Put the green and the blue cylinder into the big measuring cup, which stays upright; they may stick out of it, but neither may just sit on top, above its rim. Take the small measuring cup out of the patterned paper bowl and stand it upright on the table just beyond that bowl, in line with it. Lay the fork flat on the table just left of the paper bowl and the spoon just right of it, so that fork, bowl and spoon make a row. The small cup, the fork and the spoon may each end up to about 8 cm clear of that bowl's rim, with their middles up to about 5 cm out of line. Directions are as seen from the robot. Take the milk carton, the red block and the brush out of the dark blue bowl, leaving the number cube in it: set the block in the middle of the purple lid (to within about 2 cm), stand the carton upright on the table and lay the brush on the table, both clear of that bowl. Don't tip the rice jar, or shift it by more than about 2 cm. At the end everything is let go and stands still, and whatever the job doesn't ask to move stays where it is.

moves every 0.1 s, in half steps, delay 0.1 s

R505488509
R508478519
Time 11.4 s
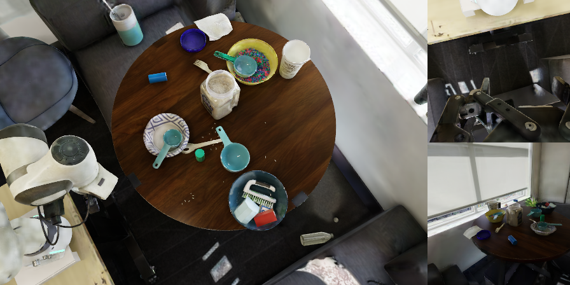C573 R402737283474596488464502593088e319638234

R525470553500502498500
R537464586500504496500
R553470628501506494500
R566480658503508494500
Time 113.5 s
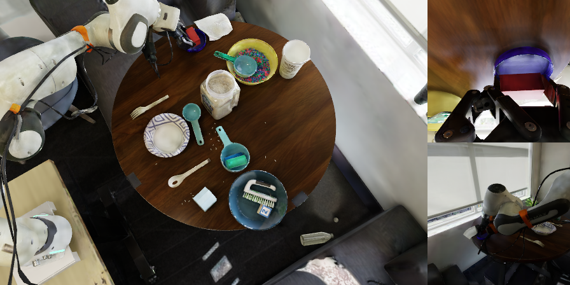C573 R478738422549585520460502591061e375667313

R494496519504492498490
R494492519504492498490
R492492517504492498490
R492492517504492498490
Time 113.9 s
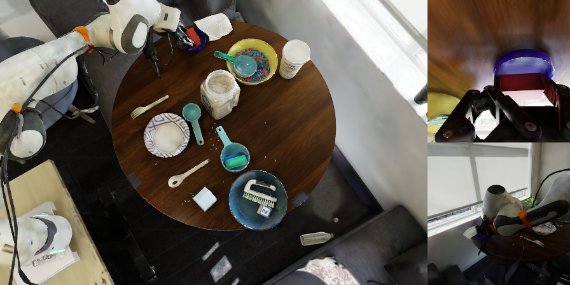C573 R478738422549585520460502591061e376667313

R492492517504492498490
R493494513502492498490
R495496510502494500490
R498498504
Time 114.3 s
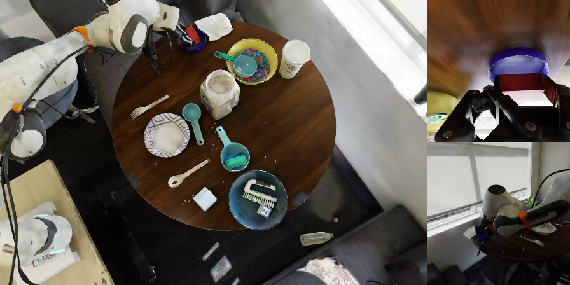C573 R477737424549584522457501590061e376667313

hold
hold
hold
R496498498
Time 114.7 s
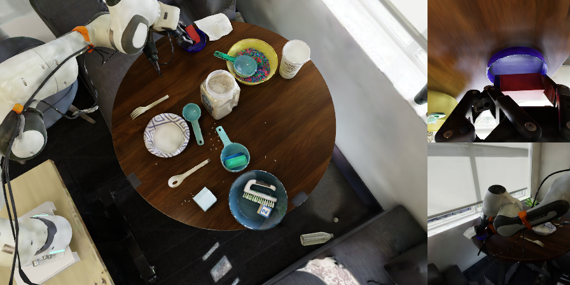C573 R477737424549584523456501590061e376667313

R496498498
R496498498
R496498498
R498498498
R498498498
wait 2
R498502498
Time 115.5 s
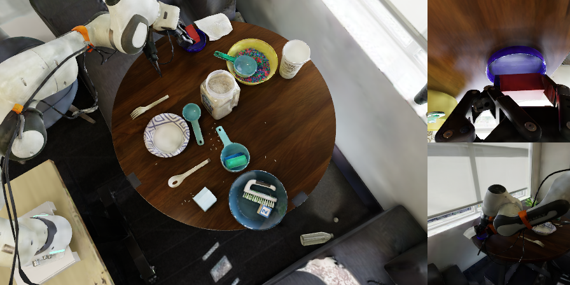C573 R477737424549584523456501590061e376667313

R498502498
R498502498
R498502498
R498502496
R497506492
R497510488
R497514488
R497514490
R498508496
R498504498
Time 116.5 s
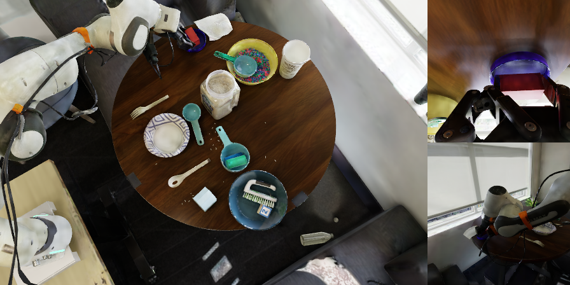C573 R477739422548585522457501590061e376667313

R498500500502498498514
R500498500502498498513
R500498500502498498513
R500498500500500498506
